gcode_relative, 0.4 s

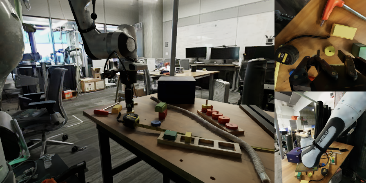R 499 267 26, -1 -1 -100, 66 75 -2, 55. Camera 61 -304 257, 63 75 -21, 76 -65 -3

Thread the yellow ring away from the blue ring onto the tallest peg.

G91 G1 X-0.1 Y0.3 Z-0.9 A0.0 B0.0 C0.0 S55.1
